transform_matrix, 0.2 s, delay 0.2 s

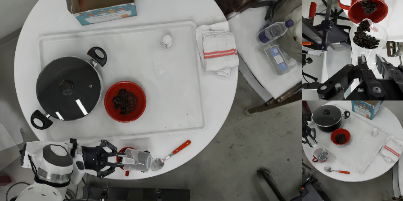R 351 21 186, -6 -83 -55, 100 -6 -2, 24. Camera 456 -77 1485, 8 1 -100, 4 -100 0
matrix: 0.018 0.998 -0.063 0.351 0.555 -0.062 -0.830 0.021 -0.832 -0.020 -0.554 0.186; gripper: 0.024

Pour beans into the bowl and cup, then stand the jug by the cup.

matrix: 0.020 0.996 -0.083 0.348 0.515 -0.082 -0.853 0.023 -0.857 -0.026 -0.515 0.192; gripper: 0.000
